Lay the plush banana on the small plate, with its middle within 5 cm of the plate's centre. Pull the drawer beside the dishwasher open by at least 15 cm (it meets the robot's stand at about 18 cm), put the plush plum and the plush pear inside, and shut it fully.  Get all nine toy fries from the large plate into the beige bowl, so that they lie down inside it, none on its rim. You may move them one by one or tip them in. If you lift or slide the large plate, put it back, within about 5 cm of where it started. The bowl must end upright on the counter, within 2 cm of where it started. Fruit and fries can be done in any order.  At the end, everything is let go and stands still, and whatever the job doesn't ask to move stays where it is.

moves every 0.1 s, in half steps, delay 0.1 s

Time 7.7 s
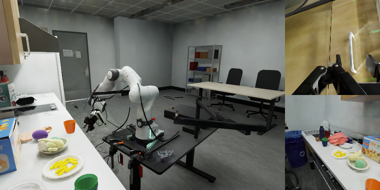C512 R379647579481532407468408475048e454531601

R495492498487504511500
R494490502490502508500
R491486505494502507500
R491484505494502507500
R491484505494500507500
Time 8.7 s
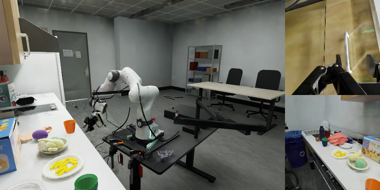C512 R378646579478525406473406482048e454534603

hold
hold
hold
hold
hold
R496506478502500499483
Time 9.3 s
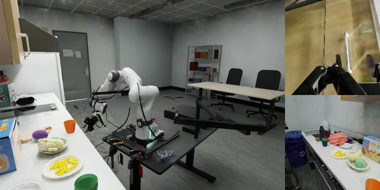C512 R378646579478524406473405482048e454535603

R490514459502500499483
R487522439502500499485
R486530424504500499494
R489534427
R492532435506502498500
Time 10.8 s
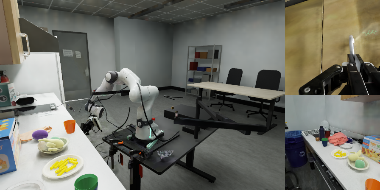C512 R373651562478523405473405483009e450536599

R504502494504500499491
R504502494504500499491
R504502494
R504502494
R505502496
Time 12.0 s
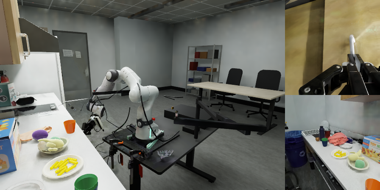C512 R378651565476525406473406481009e452533600

R618502572
R615502569
R589502552
R580502546
R572502541
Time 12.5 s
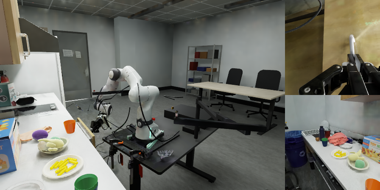C512 R393651575475525407473406482009e457530604

R569502540
R560502533497494499491
R557502532497494499491
R556502530497494499491
R555502530497494499491
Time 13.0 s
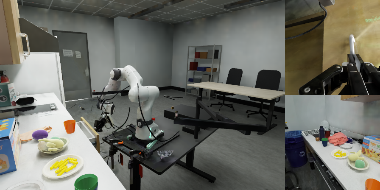C512 R399651580475525407473406482009e460529605

R554502529497494499491
R551502527497494499491
R551502527497494499491
R551502527497494499491
R549502526497494499491
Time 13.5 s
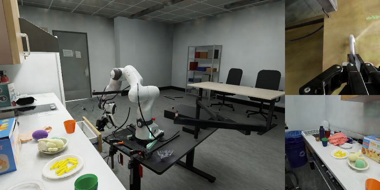C512 R402651582475525407473406482009e461529606

R545502523497494499491
R540502519497494499491
R536502516497494499491
R534502515497494499491
R534502515497494499491
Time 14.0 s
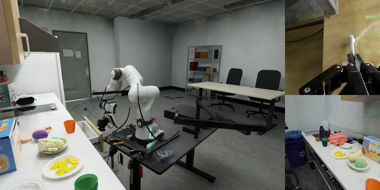C512 R404651583475525407473406482009e462529606

R531502514497494499491
R528502511
R523502508
R517502504
R513502501
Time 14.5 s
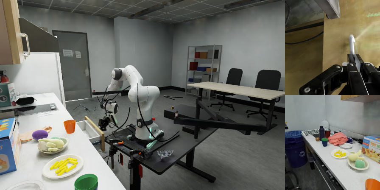C512 R406651585475525406473406482009e463528607

R511502500
R508502499
R508502499
R508502499
R508502499
R508502499
R508502499
R508502499
R508502499
R508502499
R508502499497496499522
R508502499497496499522
R508502499497496499522
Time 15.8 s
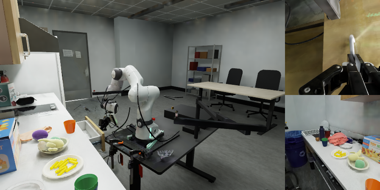C512 R408651585477525406473406481013e463529607

R492498501498500501513
R482496505499502503505
R481494505
R481496507
R482496505
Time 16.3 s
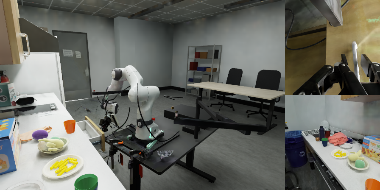C512 R410652584479525405472406481031e463529607

R486498503
R489500500
R494500500
hold
R507486523502498495500
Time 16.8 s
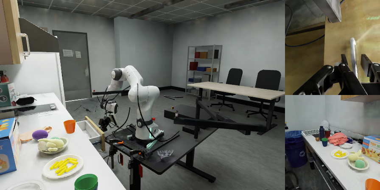C512 R408651585478525406473406481031e463529607

R514468548507492491500
R522422545511486485500
R530382533515480479500
R515352505519472478540
R501338480524464478540
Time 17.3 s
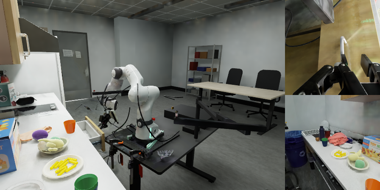C512 R408642591483527405471407478032e463524605

R482346453525460482540
R470360434527458485540
R465384426526460490538
R464404428523464493529
R462422435522468496521
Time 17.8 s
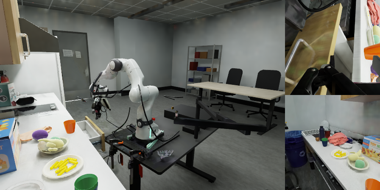C512 R400616582508539408475412460071e462508591

R461432442521470498512
R458442447522472500500
R457450450522474502500
R472464466520482501500
R472468466520482503500
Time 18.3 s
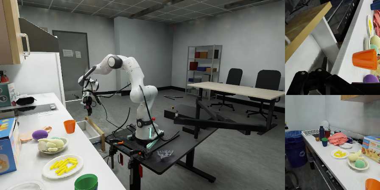C512 R389604569523548415487415449088e459503581

R469470463523482504500
R475478475520488503500
R467478465523486504500
R459480460526486507500
R468486472524490506500
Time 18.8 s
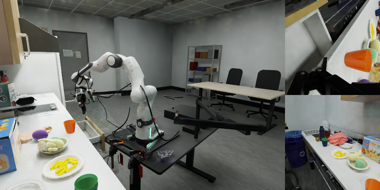C512 R383598560530554421496418442088e457501575

R461488466525488510500
R456488459528488513500
R449490451531486514500
R445488442534486517500
R444490438534484517500
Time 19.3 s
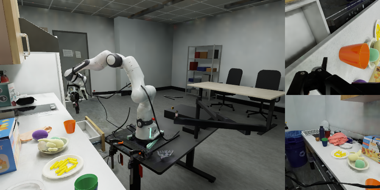C512 R375595549533563430508424435088e455500569

R444490438535486519500
R445494440533486519500
R445496440534488521500
R445498442534488521500
R445500440535488523500
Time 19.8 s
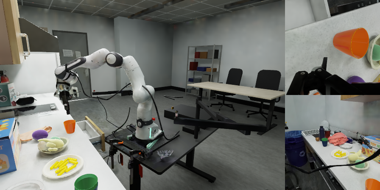C512 R365594534533577445524437426088e454499560

R444500438535490523500
R444502438535490525500
R446504437536490527500
R445504435534490528500
R447506435534490528500
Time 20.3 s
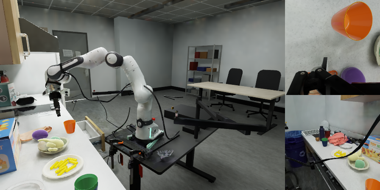C512 R357595521528587460537452420088e452499552

R447506435535490529500
R444508434535490529500
R444510432532490528500
R455506455523496521500
R453510460521496520500
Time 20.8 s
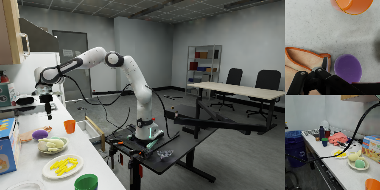C512 R350597504517597481551475418088e451499543

R452512469519498521500
R450512470519498521500
R458508475515500516500
R461506476515500516500
R461504483513500517500
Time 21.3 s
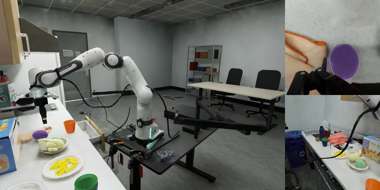C512 R346599497510599490556486418088e450501538

R462502485513500517500
R466502485512500515500
R466500485509500513500
R467500487509500513500
R467500487509500513500
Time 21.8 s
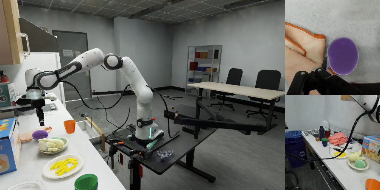C512 R344600493507600495558493419088e449502535

R468502489509500513500
R469500493509500512500
R473500496507502512500
R475498501504502511500
R475496503504502509500
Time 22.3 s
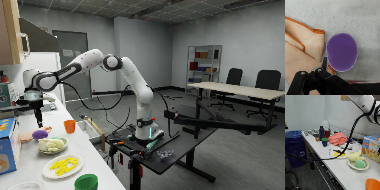C512 R342601490505600498559496419088e448504533

R478496504504502509500
R478496504504502509500
R481496501503502507500
R489498500502502506500
R495500498
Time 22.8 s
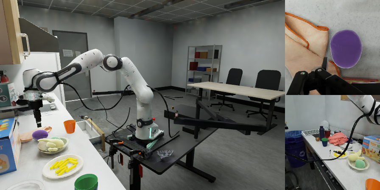C512 R340601491501600500559499419088e448504533

hold
hold
hold
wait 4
R505526507500490500500
R508550514500480500500
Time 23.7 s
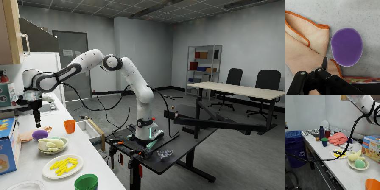C512 R339601491500600500558500419088e448504532

R508548514499480498500
R509558513499484498500
R507554512499490498500
R506552510500492500500
R507540508498492501500
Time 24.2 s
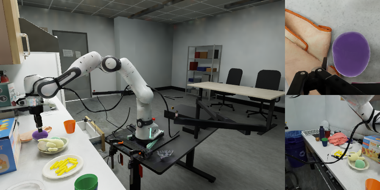C512 R339610492500600501563501422088e446506532

R507534506498492501500
R507526506497494499500
R507522506499494498500
R507520506499494498500
R505520507500494500500
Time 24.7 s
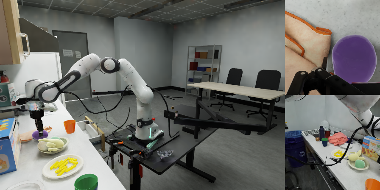C512 R339616492500600501563500422088e444508532

R504516505498494501500
R504516505498494501500
R507516506500494500500
R507512506499494498500
R507508506499494498500
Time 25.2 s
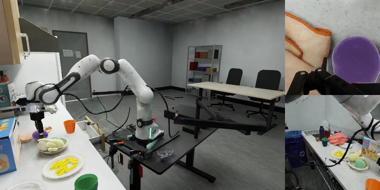C512 R339619492500600500563500422088e443509532

R506504504
R506500504500494500500
R504500505500494500500
R504500505
R506500504
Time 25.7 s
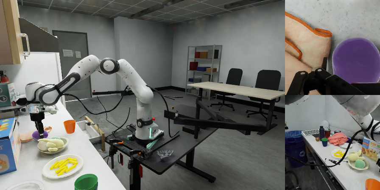C512 R339620492500600501564500423088e443509532

R505498502
R505498502
R503496503
R503494503
R503494501
R503494501
R504496499
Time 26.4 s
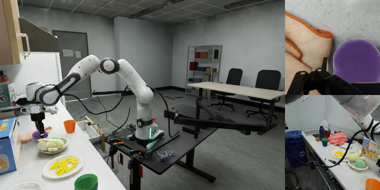C512 R340621493500600501565500424088e443509532

hold
hold
hold
hold
hold
R499500498498500501460
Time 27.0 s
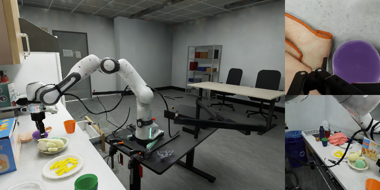C512 R340620493500600501565501424088e444509532

R499500498498500501460
R499500498498500501460
R500500500499500498460
R500500500499500498460
R502500499499500498460
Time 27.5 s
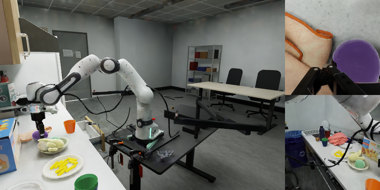C512 R340620493500600501565501424062e444509532

R502500499499500498460
R501500497499500498460
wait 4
R502470499
R503440501
R517408517504498500490
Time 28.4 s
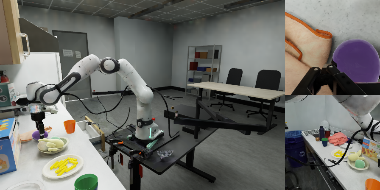C512 R340619493500600500565500424062e445508533

R532388533510496503490
R553396548515496505490
R571414563517494506490
R582434573522494507490
R585446581524492508490
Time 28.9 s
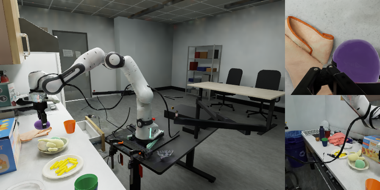C512 R345602497498600504567504426062e453499534

R565462567520494507490
R563466568519494510490
R562466571519494510490
R545476556515496511490
R546476557515494511490
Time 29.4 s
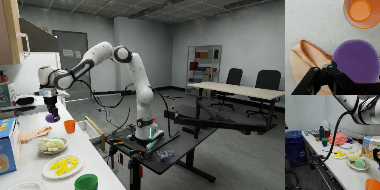C512 R357595507497599514570513429062e466489536

R549476560516494513490
R556478568518494514490
R562480572519492516490
R567484575519494516490
R569486572517494517490
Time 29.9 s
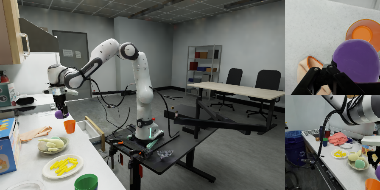C512 R366593517494597523572520434062e476484538

R569492572517494517490
R568494570517496517490
R567504568517496517490
R564510565515496518490
R559522563516494520490
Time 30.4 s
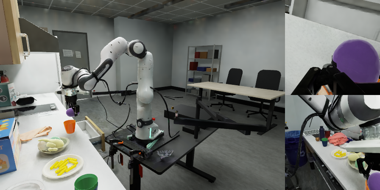C512 R381593530488593534575531441062e491479540

R555532558516494520490
R550544552515494518490
R543554545515494518490
R535560540513494517490
R529566536513494517490
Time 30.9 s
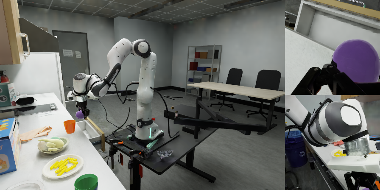C512 R391600540482588544575541449062e498478541

R517570534510494515490
R509574533510494515490
R495580532504496511490
R486586531499498509490
R474586532494500507490
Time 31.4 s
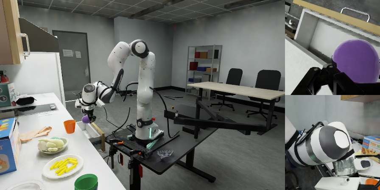C512 R398614550475581553575551457062e493478542

R466588534494500507490
R456588536494500507490
R449588535494502507490
R445588534493502505490
R443590535493502505490
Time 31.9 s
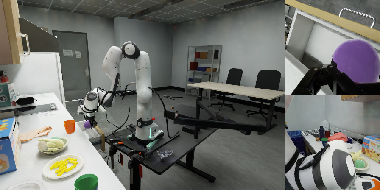C512 R396628559474581553575552458062e479482544

R443592537493500505490
R446594538493500505490
R447592535493500505490
R450586532493500505490
R456572525493500505490
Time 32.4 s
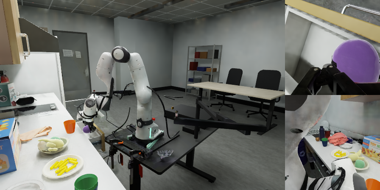C512 R391641567474581553574552458062e464489547

R466566524493502505490
R471558520493502505490
R474550516493500505490
R475542514493500505490
R478536511495500504490
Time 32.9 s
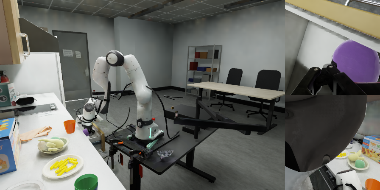C512 R387650571474581553574552458062e455496549

R478532511495500504490
R480530510495500504490
R480530510493500505490
R480530510493500505490
R481526507493500503490
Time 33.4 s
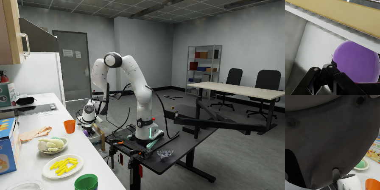C512 R386653573474581553574552458062e452498550

R484522504494500502519
R485518501495500504519
R487514501495500504519
R487512501495500504513
R487512499495500504500
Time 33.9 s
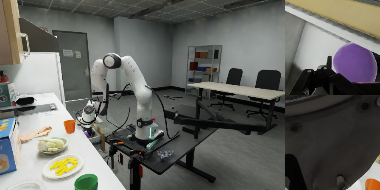C512 R385655574474581552574552457078e451500550

R490512497
R492510497
R494506496
R495502498
R497498497
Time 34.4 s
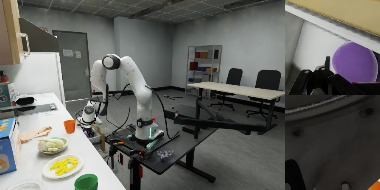C512 R384657574473582551573552456081e449501551

R499496498
R501496497
hold
hold
R503496501
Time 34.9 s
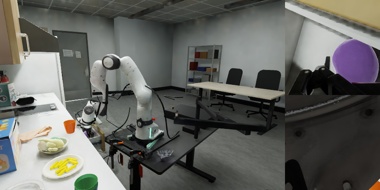C512 R383657574472582551573552456081e449501550

R503496501
R503496501
hold
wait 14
R508476486497504499500
R516450470494508500500
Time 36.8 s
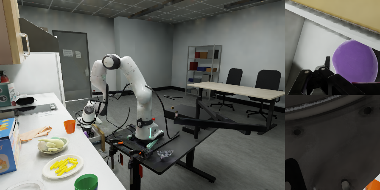C512 R384656574473582551573552456081e451500550

R529414446491514499500
R538384427487516501500
R545364416487516501500
R553356415487516501500
R558354422489518500500
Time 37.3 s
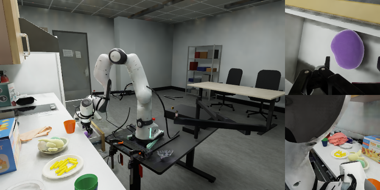C512 R387642563478586547566548443081e463491547

R562354427491518499500
R555366427492518497500
R548376424492516497500
R533396419493516498500
R519412416493514498500
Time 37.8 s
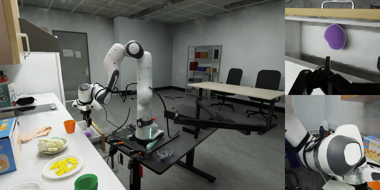C512 R395618546483590541557543430081e488480543

R506432416494514496500
R495446416494512496500
R488464440496508495500
R480466437496508495500
R476466432496510495500
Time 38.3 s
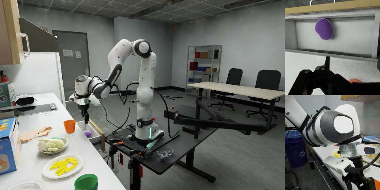C512 R397606532486592537550539422081e498478540

R478472442498508494500
R475472430496510495500
R476474421496514495500
R477484436496512495500
R476484426496512495500
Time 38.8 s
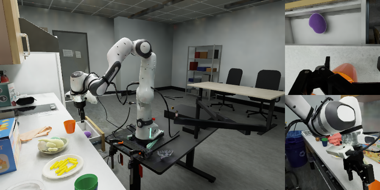C512 R395600521487593534546536419081e498478539

R473486418496514495500
R472486406493518494508
R469486396493518494508
R468490394493518494506
R467494393493518494500
